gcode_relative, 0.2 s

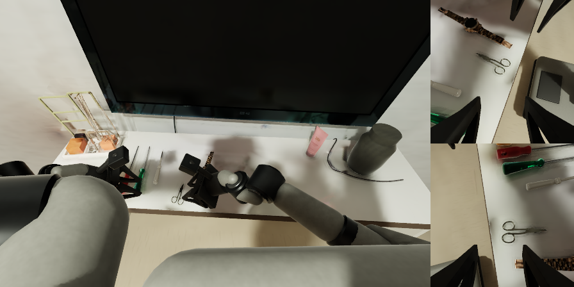R 388 128 100, 20 75 -64, 97 -26 -1, 44. L 387 269 129, 21 -71 -68, -96 -29 0, 43. Base. Camera 63 61 628, 70 -1 -72, -2 -100 0

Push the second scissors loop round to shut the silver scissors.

M2
